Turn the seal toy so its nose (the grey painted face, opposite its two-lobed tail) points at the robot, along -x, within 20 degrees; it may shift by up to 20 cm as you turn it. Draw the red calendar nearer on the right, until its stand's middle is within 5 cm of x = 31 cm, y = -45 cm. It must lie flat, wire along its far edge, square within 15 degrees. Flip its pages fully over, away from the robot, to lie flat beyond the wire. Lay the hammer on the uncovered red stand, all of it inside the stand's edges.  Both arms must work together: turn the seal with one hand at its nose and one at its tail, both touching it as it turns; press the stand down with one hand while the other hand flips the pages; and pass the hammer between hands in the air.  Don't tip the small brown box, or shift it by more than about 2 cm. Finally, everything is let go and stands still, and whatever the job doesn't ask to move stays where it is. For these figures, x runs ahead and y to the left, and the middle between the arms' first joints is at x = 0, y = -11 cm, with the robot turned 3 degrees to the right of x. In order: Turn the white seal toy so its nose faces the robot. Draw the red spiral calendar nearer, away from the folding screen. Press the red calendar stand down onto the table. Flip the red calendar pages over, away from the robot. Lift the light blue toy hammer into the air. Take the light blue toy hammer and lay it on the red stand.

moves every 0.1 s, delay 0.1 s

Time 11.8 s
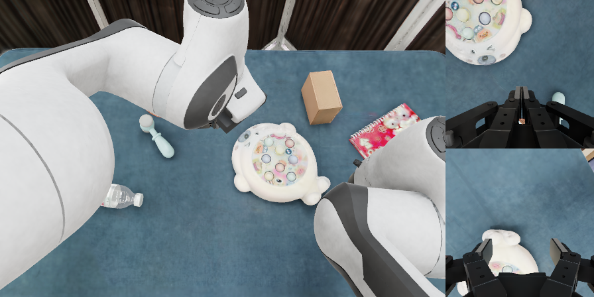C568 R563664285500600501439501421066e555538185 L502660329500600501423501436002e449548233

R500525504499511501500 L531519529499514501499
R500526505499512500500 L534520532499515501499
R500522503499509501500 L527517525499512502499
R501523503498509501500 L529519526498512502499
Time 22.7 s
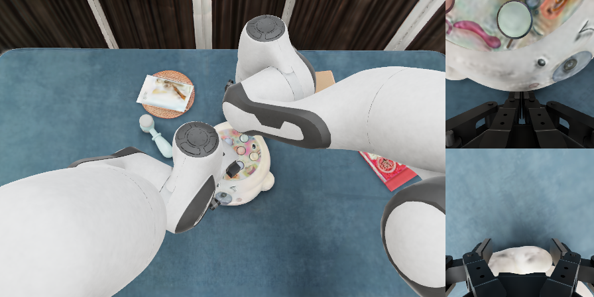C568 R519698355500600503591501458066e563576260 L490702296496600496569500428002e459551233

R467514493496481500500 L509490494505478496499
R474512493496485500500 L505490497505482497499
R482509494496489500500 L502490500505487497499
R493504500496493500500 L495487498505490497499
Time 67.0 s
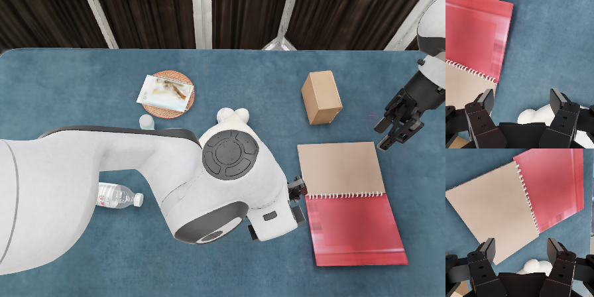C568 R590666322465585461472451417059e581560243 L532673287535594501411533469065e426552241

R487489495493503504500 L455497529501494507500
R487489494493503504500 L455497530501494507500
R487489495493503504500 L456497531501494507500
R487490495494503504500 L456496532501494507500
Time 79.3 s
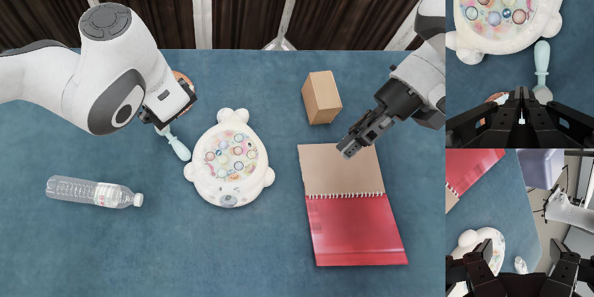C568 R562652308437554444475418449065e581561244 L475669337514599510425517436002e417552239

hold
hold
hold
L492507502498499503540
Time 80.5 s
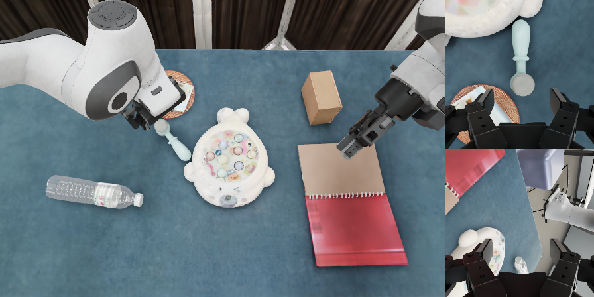C568 R562652308437554444475418449065e581561244 L464680340503600500425502434065e415559248

L502530503
L502522504
L503521505
L503518507
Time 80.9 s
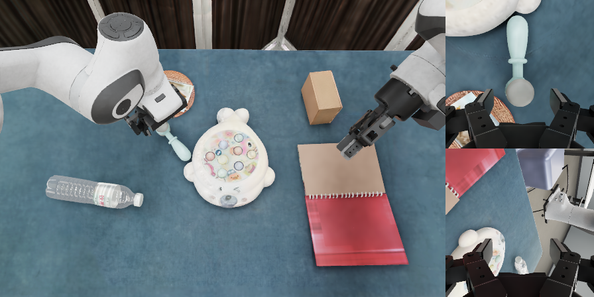C568 R562652308437554444475418449065e581561244 L464687339502600498425500434065e414563252

L502517507
L503515507
L503513506
L503512506
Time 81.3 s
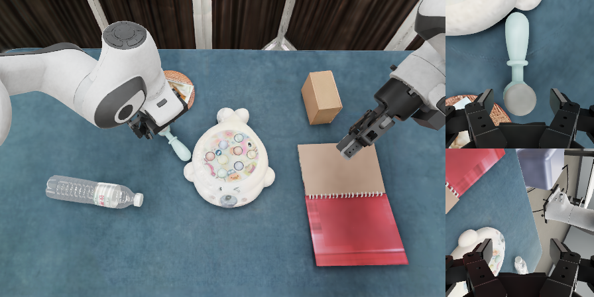C568 R562652308437554444475418449065e581561244 L464692339502600498425500434065e414565254

L502511506
L502510507
L502510507
L502508507
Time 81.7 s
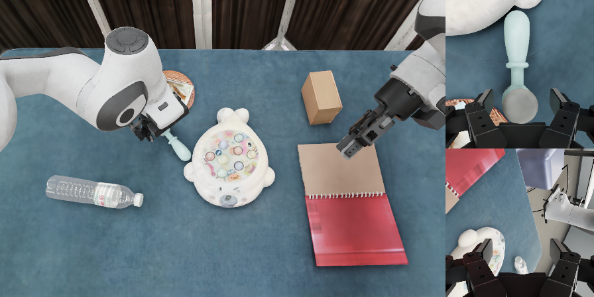C568 R562652308437554444475418449065e581561244 L464695339502600498425500434065e414566255

L502506507
L502503507
L502501507
L502501506503498500500
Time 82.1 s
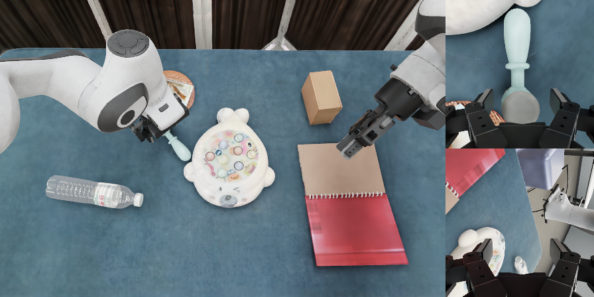C568 R562652308437554444475418449065e581561244 L464696339502600498425500434065e414567256

L502501506
L501500504
L500500503
L499498501
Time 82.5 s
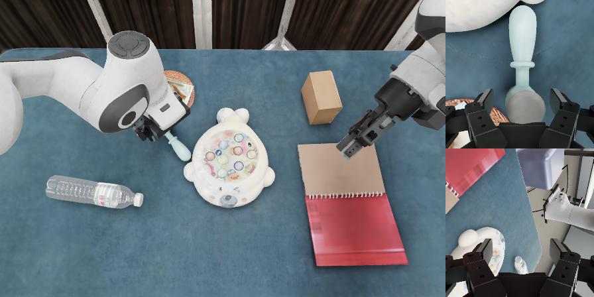C568 R562652308437554444475418449065e581561244 L465697341502600500426501433065e415568257

L499498501
L498498500
L498498499
L498498499
L499498498
L499498498
L499498498
L499498498
L499501500500501500489
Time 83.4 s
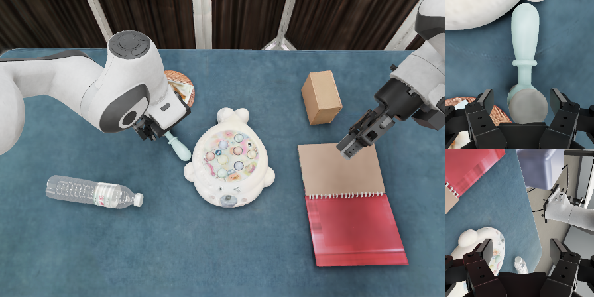C568 R562652308437554444475418449065e581561244 L465697341502600500426502433065e415568257

L500504501500501500489
L501506501500501500489
L501506501
L502505501
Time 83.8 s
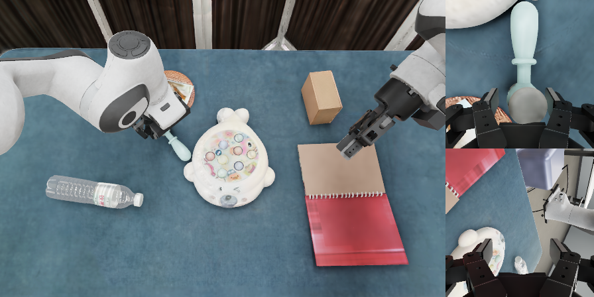C568 R562652308437554444475418449065e581561244 L464697341502600500426501433054e415568257

L502505501
L502504501
L502504501
L502504501
L502503501
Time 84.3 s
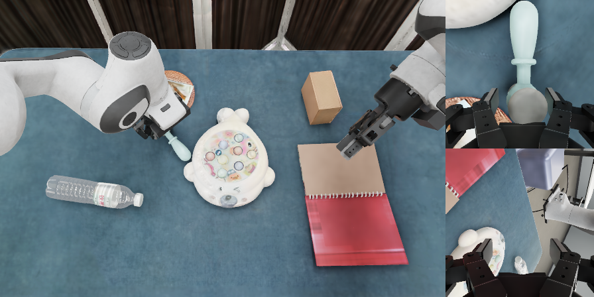C568 R562652308437554444475418449065e581561244 L465697341501600500426501433054e416568257

L502503501
L502503501
L501502502
L501501502
L500500502
hold
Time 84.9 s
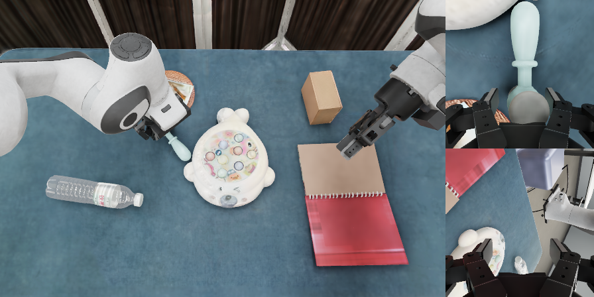C568 R562652308437554444475418449065e581561244 L465698341502600500426502433054e415568258

hold
hold
hold
hold
L500500499499500500460
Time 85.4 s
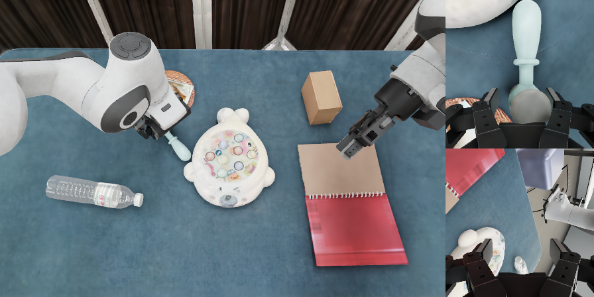C568 R562652308437554444475418449065e581561244 L465698342502600500426502433054e415569258

L500500499499500500460
L500500499499500500460
L500500499499500500461
L500500499499500500466
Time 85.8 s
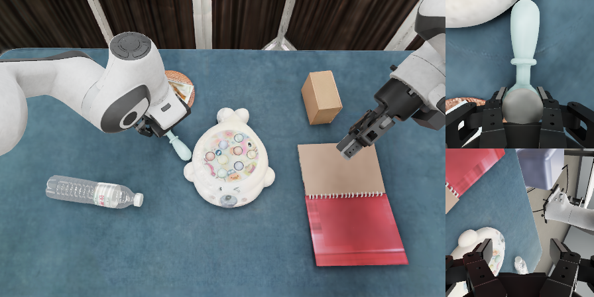C568 R562652308437554444475418449065e581561244 L465698342502600500426502433034e415569258

L500500499499500500466
L500500499499500500466
hold
hold
hold
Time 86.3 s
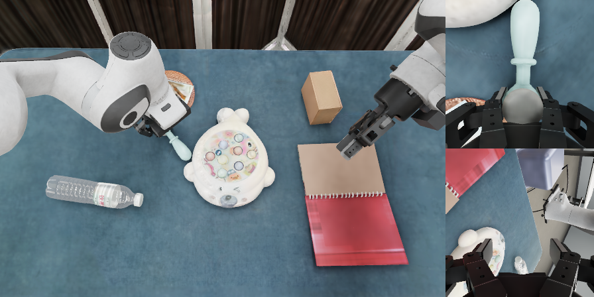C568 R562652308437554444475418449065e581561244 L465698342502600500426502433034e415569258

hold
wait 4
L500495499
L500490499
L498478500
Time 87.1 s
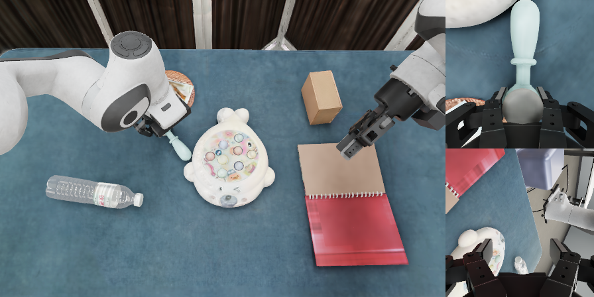C568 R562652308437554444475418449065e581561244 L465698342502600499426501433034e415569258

L496466501
L496454501
L495444499
L495450497
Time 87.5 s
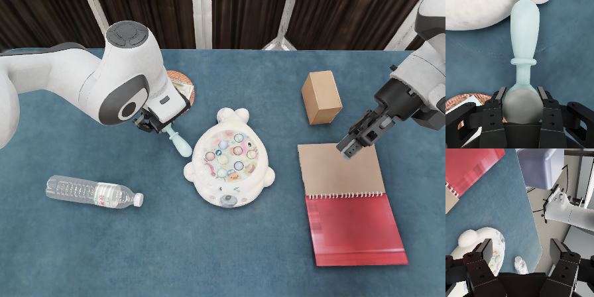C568 R562652308437554444475418449065e581561244 L466690343504600498425502433034e414566255

R499501499 L503451492503499500490
R498502497 L511454487505499498490
R497502497 L515459482506499497490
R496503496 L520463476507500496490
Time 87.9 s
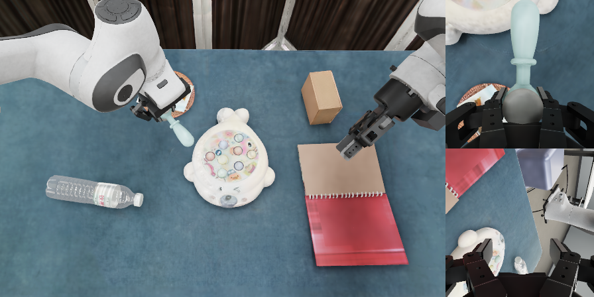C568 R562653308437553444476417449065e581561244 L470677344507600501426506433034e415561250

R495503496 L524466474508499495490
R495503496 L523471474508499495490
R495503496 L526478472509499495490e524468463
R495503496 L528485472509499495490e526471466
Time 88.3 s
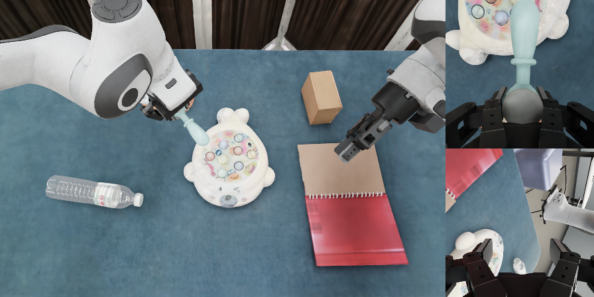C568 R561654306437552443476417450065e581561243 L480668339516599506426516434034e416555244

R495503497 L528490472509498496490
R494503497 L529494471509498497490
R494503497 L530495471509498497490
R494503497 L529497473508497496490
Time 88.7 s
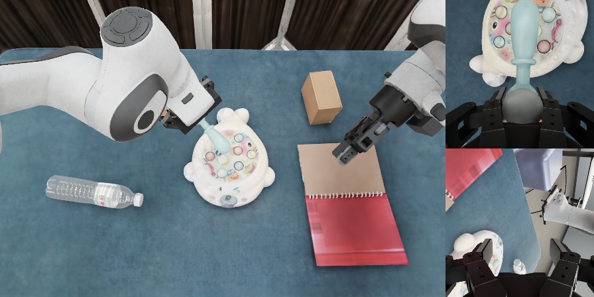C568 R560655305437552443476417450065e580560243 L492665333524596512426526438034e420551239

R494503496 L530498473508495496490
R494503496503501500500 L530498474508494496490
R494502497503501500500 L529498475508494496490
R493502497503501500500 L531498475508495496490
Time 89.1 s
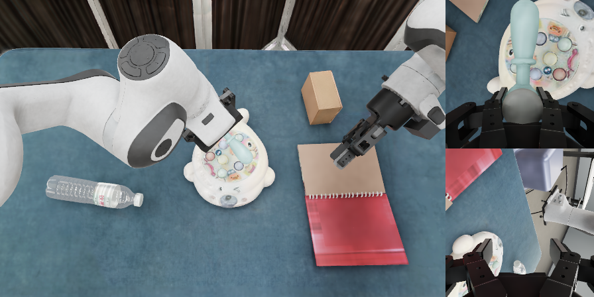C568 R559656304437553443476417450065e580559242 L504665326531593518429535439034e423550238

R493502497 L533498475509495496490
R492502497 L532498476509495496490
R492502497 L532498476509494496490
R492502498 L530498478509494496490
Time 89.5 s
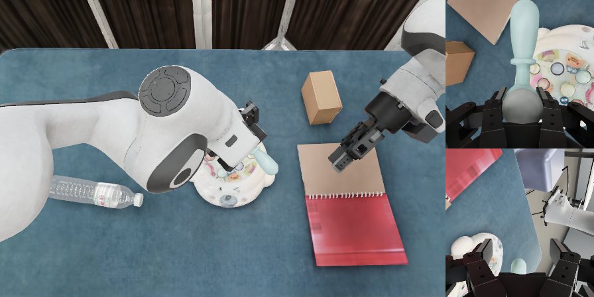C568 R558656302437553443476417449065e579558241 L518664320538590522432544441034e428549237

R492502498 L526497480509494497490
R493501500502502500500 L515496486508495498490
R493501500502502500500 L510495488508496499490
R493500501502502500500 L506493491508496499490
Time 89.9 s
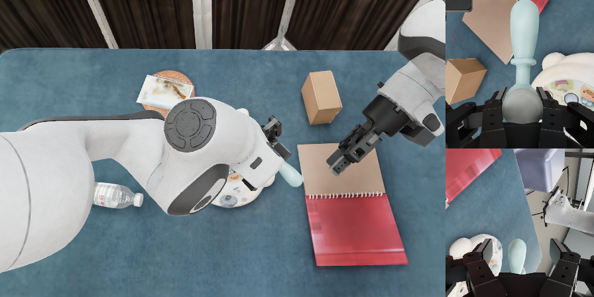C568 R558657301437553443476417449065e579558241 L528665314543587526435549442034e435549237

R493500501502502501500 L504494492507495499490
R493500501502502501500 L504494491507496499490
R493500502502502501500 L503493491507496499490
R493500502503502501500 L501492492506496499490
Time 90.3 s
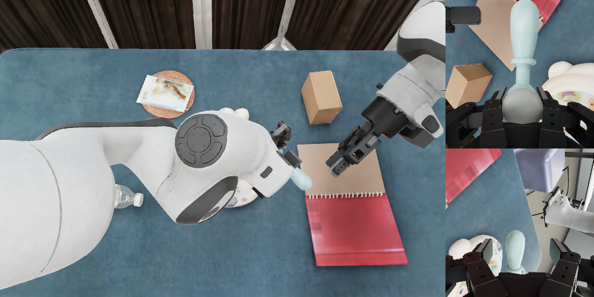C568 R557658301437553443475417450065e579558241 L533665312544585529436552443034e439548237

R493500502503502501500 L499491493506496499490
R493499502502502501500 L498490493506496499490
R493499502502502501500 L498490494506496499490
R493499503502502501500 L497490493505497499490
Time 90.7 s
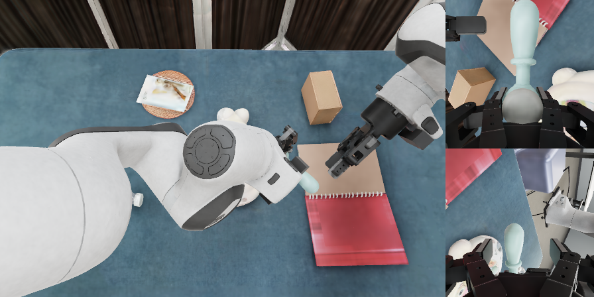C568 R557658300437554443475417449065e579557240 L535666311545584530437554444034e442549236

R493499503502502501500 L495489494505497499490
R494499504502502501500 L492488496504497499490
R494498503 L490489497504496499490
R496499502 L489489497504496500490
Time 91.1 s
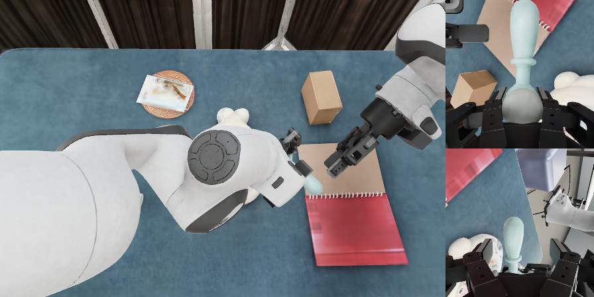C568 R556658301436554445475418449065e578557240 L537666311545584531437554444034e444548235

R498499501 L489489497504496500490
L490490497504497500490
L493490497503498500490
L496492498
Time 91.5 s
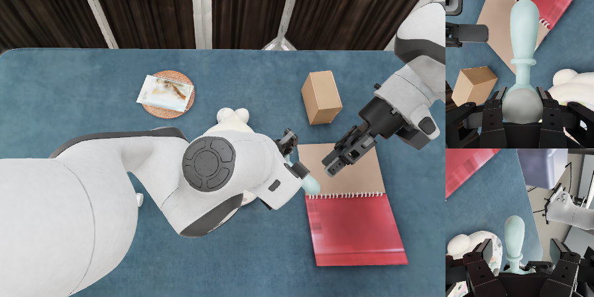C568 R555657301436554445475418448065e578557240 L535664310545583534439556444034e444547233

L499495500
hold
L502502501
L503503501
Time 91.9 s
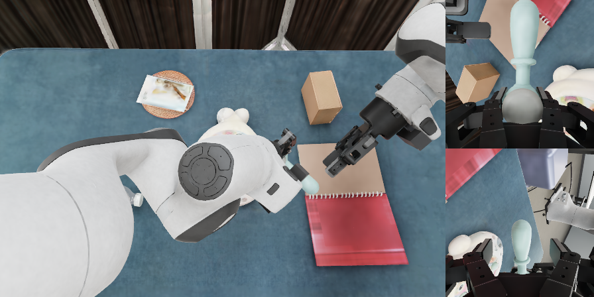C568 R556657301436554445475418448065e578557240 L534662310544582536439557445034e444546230

L503504501
L503504501
L503504501
L503504501
L503503501
L503503501
L503502502
L502500503
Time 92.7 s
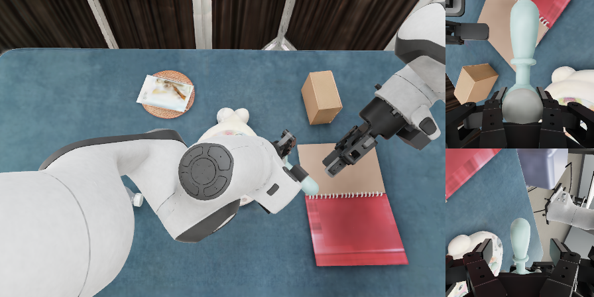C568 R556657301436554445475418448065e578557240 L534663309544582535439556444034e444546231

L502498503
L502498503
L501498502
hold
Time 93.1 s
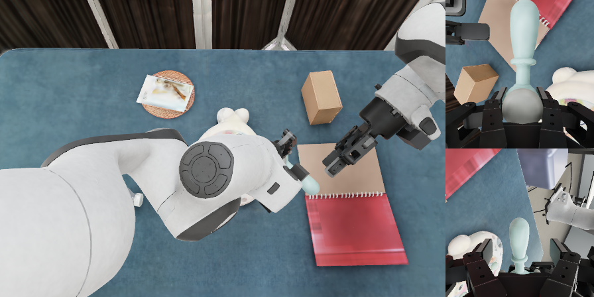C568 R556657301436554445475418448065e578557240 L534663310545582535440557444034e444546231

hold
hold
hold
R495505496
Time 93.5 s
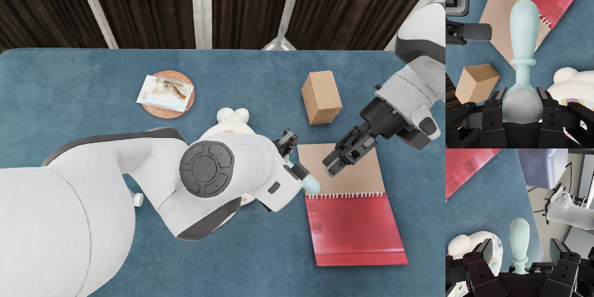C568 R556657301436554445475418448065e578557240 L534663310545582535440557444034e444546231

R490510491
R486514487499500499500
R484516486
R486514487
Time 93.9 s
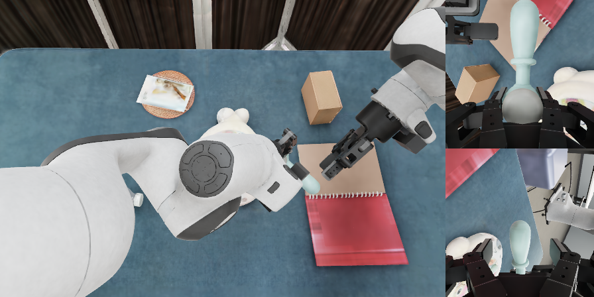C568 R553660299436553445475417449065e577557240 L534663310545582535440557444034e444546232

R488510489
R490507491
R491505492
R492504492
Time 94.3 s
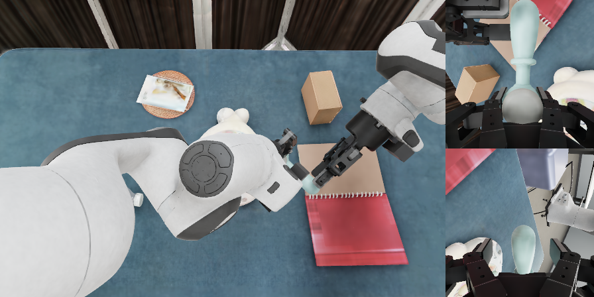C568 R550664297436553444475417450065e576556240 L534663310545582535439557444034e444546232

R492503491
R491503491
R492501492
R494500494
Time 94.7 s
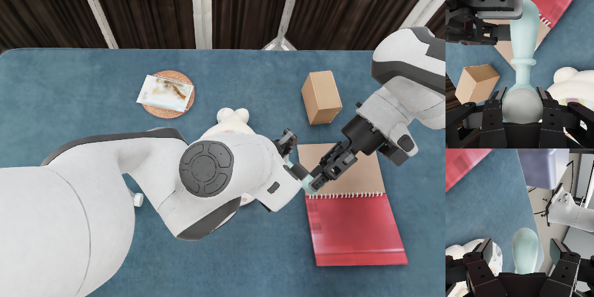C568 R549666295436553444475417450065e576556240 L534663310545582535439557444034e444546232

R496498495
R497498497
R498498497
R498498497
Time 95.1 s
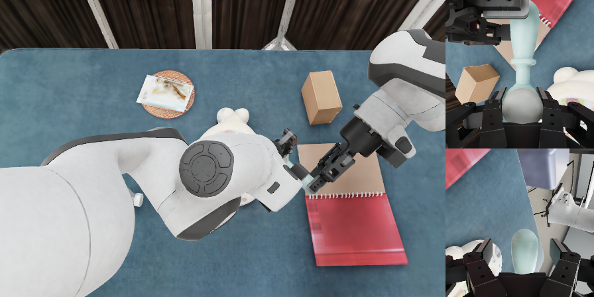C568 R548666295436553444475417450065e575556239 L534663310545582535439557444034e444546232

R498498497
R498498497
R499498499
hold
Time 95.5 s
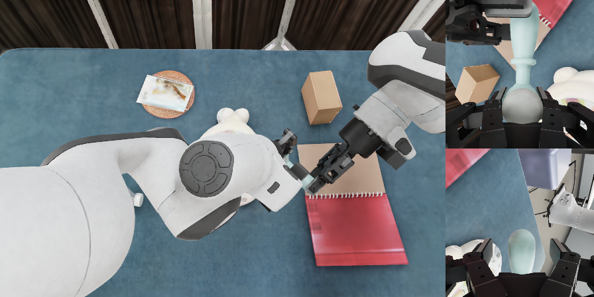C568 R547665294437554445474418449065e575555238 L534663310545582535439557444034e444546232

hold
hold
R501502501
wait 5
R501501501500500500460
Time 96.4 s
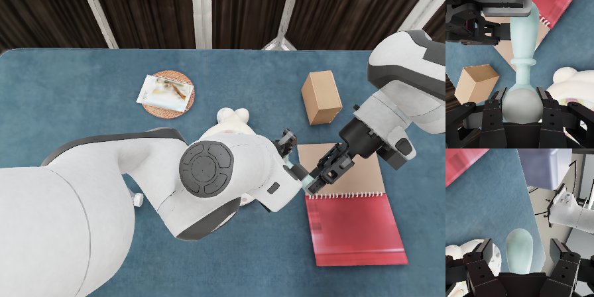C568 R547665294437555445474418448065e575554238 L534663310545582535439557444034e444546232

R501501501500500500460
R501501501500500500460
R500501501499500500460
R500501501499500500467
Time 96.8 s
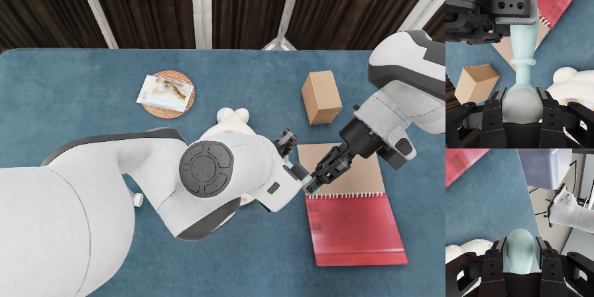C568 R548665294437555445474418448028e575554238 L534663310545582535439557444034e444546232

R500501500499500500472
R500500500499500500472
R500500500499500500472
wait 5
L501498501
L501498501
L501498501
L501498501
L501498501
L501498501
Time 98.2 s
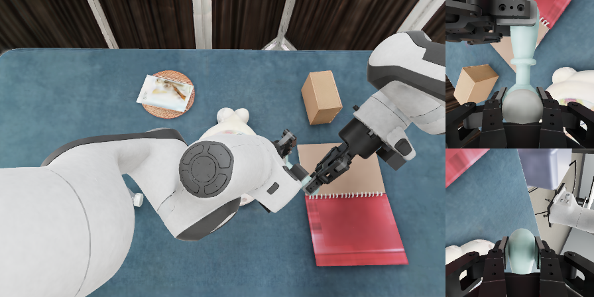C568 R547665294436554445474418449028e575555238 L534663310545582535439557444034e444546232

L501498501
L501498501
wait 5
L500500500500500500531
L500500500500500500531
L500500500500500500531
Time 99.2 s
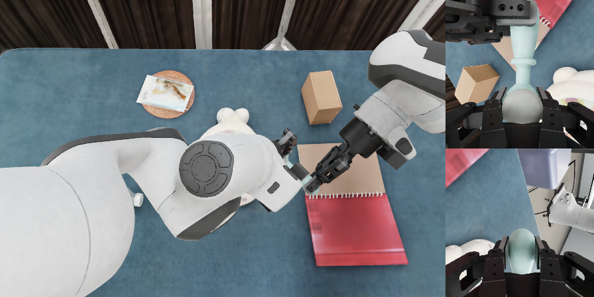C568 R548665294436554445474418449028e575555238 L534663310545582535439557444040e444546232

L500500500500500500525
L498502499500500501513
L497503499
L496503499
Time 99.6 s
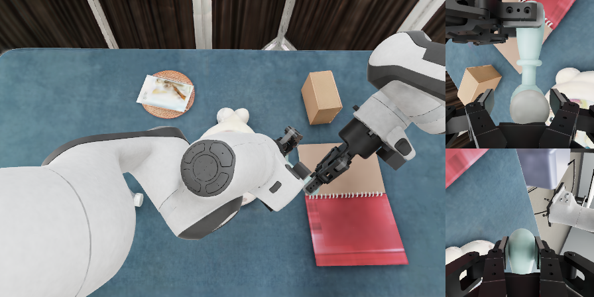C568 R547665294436554445474417450028e575555238 L535662310545582535439557445065e444546232

L496503499
L496503499
L497503499
L497503498
L498503498
L497496495
L494488493
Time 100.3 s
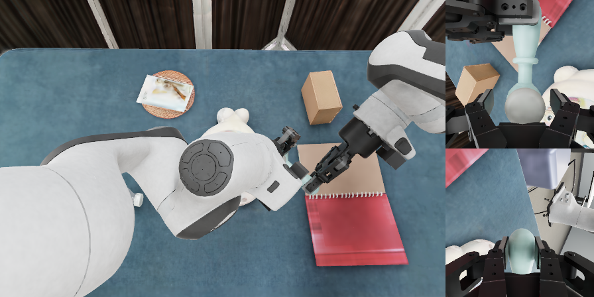C568 R547665294436554445474418450028e575555238 L534663310545582535439557444065e443546231

L490479490
L487477491
L483475491
L483478492
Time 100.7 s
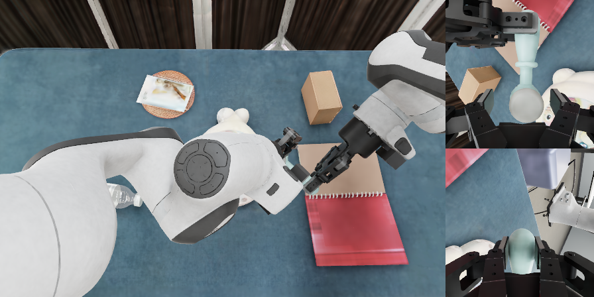C568 R547665294436554445474418450028e575555238 L532658307545582534439556445065e439544228

R513504493506497497490 L484477491
R513504493506497497490 L486477493
R523508487511495494490 L485472493
R518506487508497495490 L489474496
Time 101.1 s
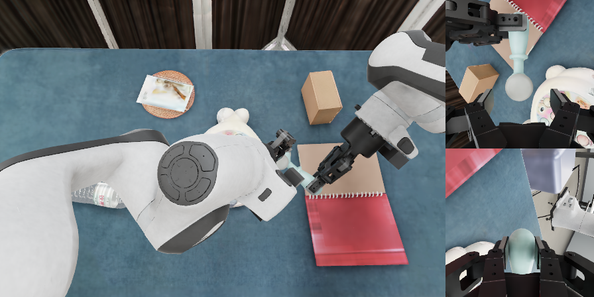C568 R550666294439557445474420446028e575554238 L528653304544583533438555444065e433542222

R517506485508497495490 L492473498
R521507482509496494490 L483474504502499496500
R527511480512495493490 L474473509501499495500
R531512478513494492490 L467471512501499494500
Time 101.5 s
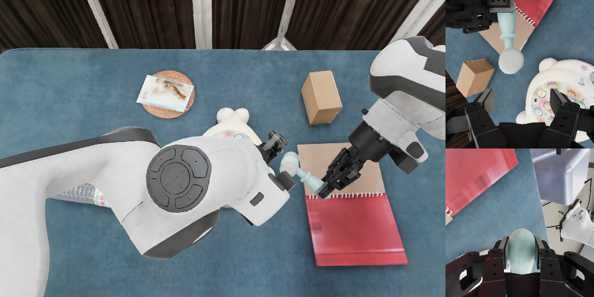C568 R556668292446566447472427438028e573551234 L523651303540585535436553445065e429541218

R533512475514494492490 L462468513500500493500
R534511474514493491490 L460465512501501492500
R532511475514494492490 L463464511501502492500
R535512473515493491490 L476467507502503492500
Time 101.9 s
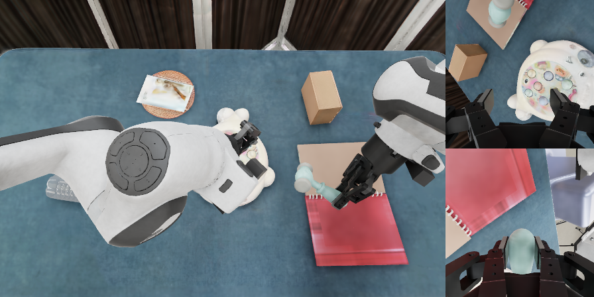C568 R566672287458578454472440425028e571547226 L509650308539586534437552442065e418542217

R538513472517492490490 L490470504503503493500
R532511474514494492490 L500473501503503494500
R533511473514494491490 L504476502504502495500
R536511472515493490490 L504478503504502496500
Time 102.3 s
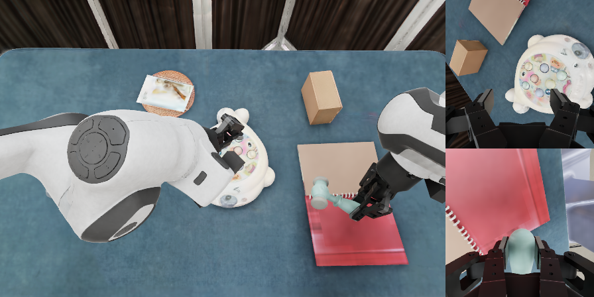C568 R577676282469588463473455415028e568543218 L505648307541585533438553442065e410544216

R531510476513494492490 L503478505504501496500
R532514474515493491490 L502479506503500496500
R534517474516492490490 L500483506502499496500
R527515478513494492490 L500489505501499497500
